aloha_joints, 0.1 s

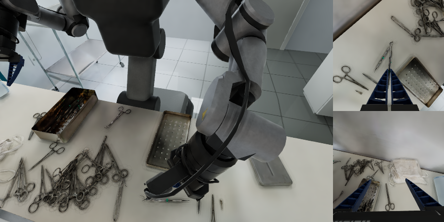R joints 18 -22 -32 -143 124 -71 69, 338 -313 231, 78 21 -59, 28 -96 3, 101. L joints -46 51 -35 -57 -96 -76 -52, 433 304 68, 5 -33 -94, -65 -73 22, 6. Camera 620 328 536, -69 -18 -71, -25 97 0
[-0.804, 0.892, -0.602, -1.001, -1.683, -1.325, -0.901, 0.06, 0.320, -0.376, -0.566, -2.496, 2.165, -1.245, 1.211, 1.00]

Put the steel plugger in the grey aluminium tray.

[-0.565, 1.105, -0.593, -1.402, -1.689, -1.192, -1.129, 0.00, 0.320, -0.376, -0.566, -2.496, 2.165, -1.245, 1.211, 1.00]
